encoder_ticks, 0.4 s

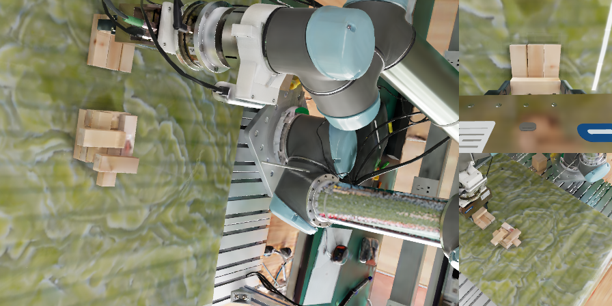R joints -26 -76 100 -115 -89 -114, 548 -139 32, -1 0 -100, 100 -1 -1, 74. Camera 1069 -63 640, -80 10 -59, -59 -17 79
1753,1184,3188,740,1038,747,74

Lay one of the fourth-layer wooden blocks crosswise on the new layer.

1754,1184,3193,733,1037,743,90
